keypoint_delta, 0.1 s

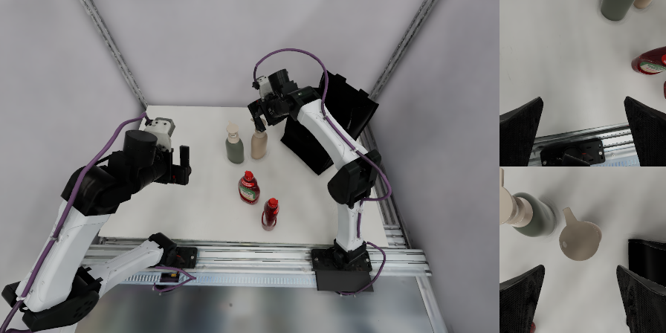R 57 615 565, -40 74 54, 80 0 60, 81. L -219 533 321, 14 63 76, 98 1 -19, 86. Camera 855, 0 86 52, 100 0 0

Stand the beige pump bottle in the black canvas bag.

R482542522518518484511519478 L500500500500499500500500500
